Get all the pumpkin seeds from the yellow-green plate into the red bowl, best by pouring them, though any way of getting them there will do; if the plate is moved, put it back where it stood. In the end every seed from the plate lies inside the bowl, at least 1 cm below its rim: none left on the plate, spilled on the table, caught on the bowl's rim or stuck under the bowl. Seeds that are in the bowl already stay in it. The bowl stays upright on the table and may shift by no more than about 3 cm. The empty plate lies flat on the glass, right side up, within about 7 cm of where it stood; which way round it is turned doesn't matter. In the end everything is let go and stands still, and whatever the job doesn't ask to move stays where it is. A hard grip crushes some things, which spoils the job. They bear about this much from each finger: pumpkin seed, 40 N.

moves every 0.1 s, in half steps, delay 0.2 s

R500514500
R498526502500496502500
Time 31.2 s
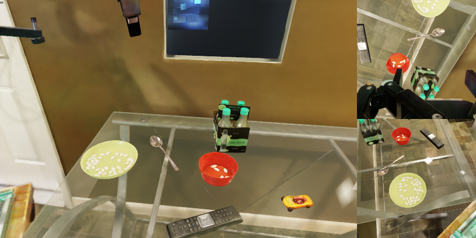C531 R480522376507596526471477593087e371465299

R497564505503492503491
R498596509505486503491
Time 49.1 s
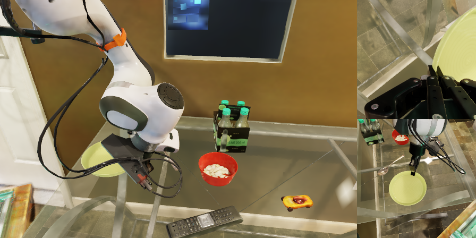C531 R464631392460587528430451552004e426480340

hold
R496502499
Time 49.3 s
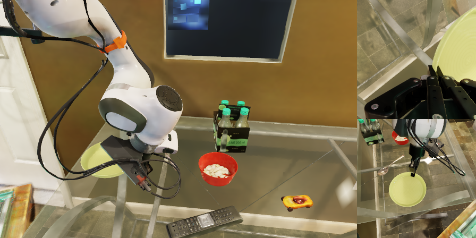C531 R463632392460587528430451551004e426481341

R495502497
R493502497
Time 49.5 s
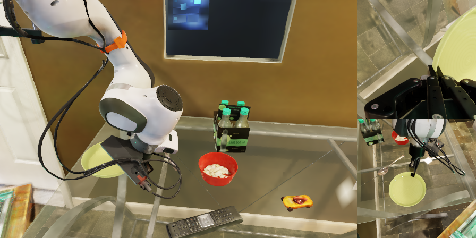C531 R464632392460587529430451551004e426481341

R493502495
R492502493
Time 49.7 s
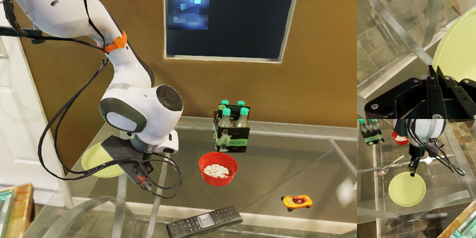C531 R464632393460587529430451551004e426481341

R492500493
R495498495
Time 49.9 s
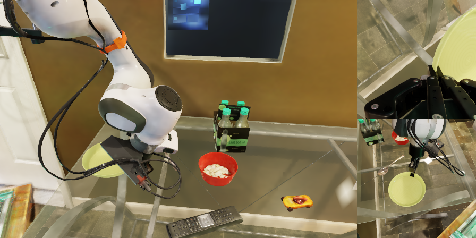C531 R464633393461587529430451552004e426481341

R498496498
R498496498
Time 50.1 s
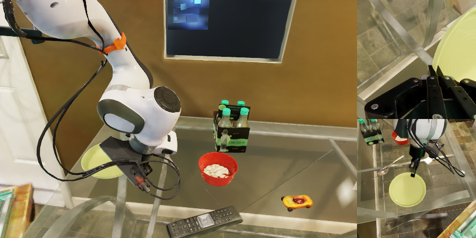C531 R463633392461587529430451552004e426481341

R498496498
R498496498500500500514
R498496498500500500513
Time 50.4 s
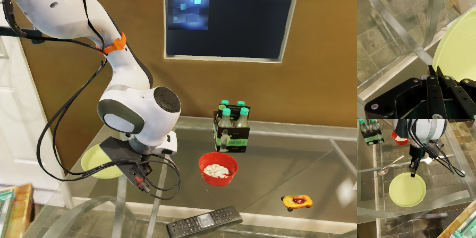C531 R463633392461587529430451552004e426481340

R500496500500500500512
hold
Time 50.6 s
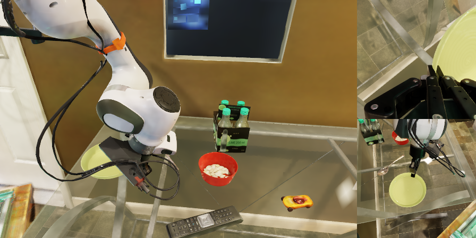C531 R463633392461587529430451552004e426481340

hold
hold
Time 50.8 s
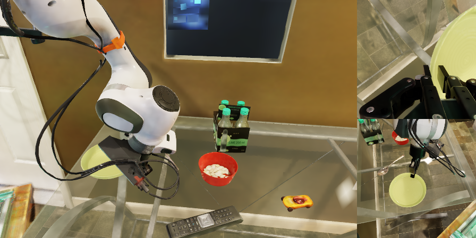C531 R463633392461587529430451552017e426480340

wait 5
R507490496
R510478492
R518454488
R521432483
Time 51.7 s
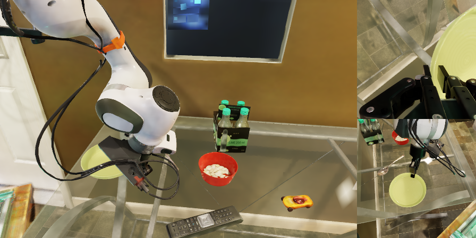C531 R463632392461587529430452552017e426480340

R517414482498500502540
R511404483499500504540
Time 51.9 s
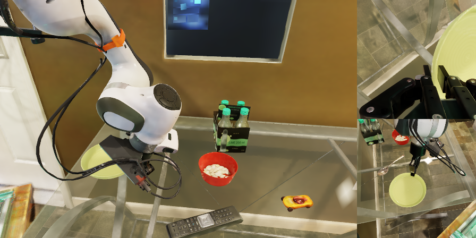C531 R465630391462588530429452552017e425479339

R501412485497500505540
R493426487497500505540
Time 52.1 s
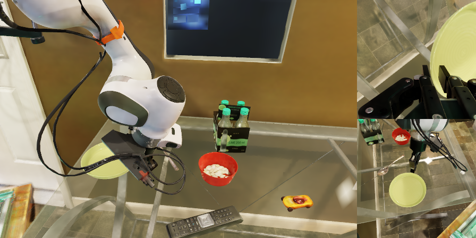C531 R468625391463588530429452552024e423477336

R487454487497500505540
R485476487495500505540
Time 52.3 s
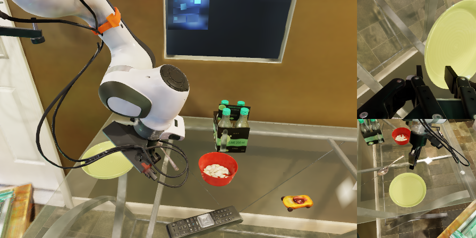C531 R469620390463588531429452552037e421475333

R485490487495500505534
R487496488495498505525
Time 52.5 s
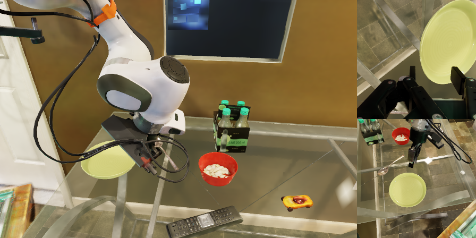C531 R469615390463587531429452551058e419473331

R490496490495498503517
R490496492495498503508
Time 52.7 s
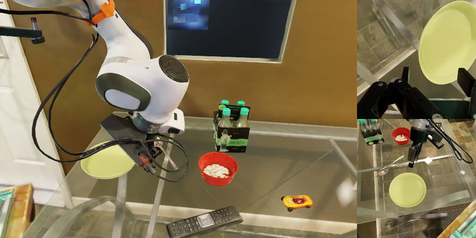C531 R469615390463587531429452552075e419472330

R492494493
R495494497
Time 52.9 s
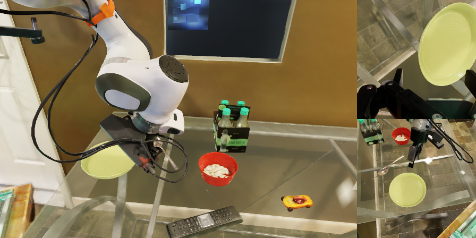C531 R468615389462588530429452552087e418472330

R498496498
hold
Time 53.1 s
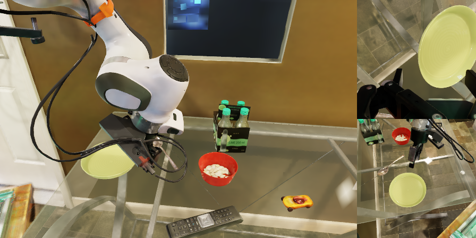C531 R468615389462588529430452552087e418472330

hold
hold
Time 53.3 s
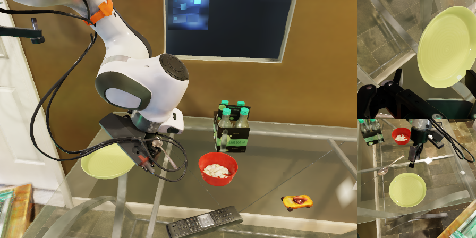C531 R467614389461588529430452552087e418472330

hold
hold
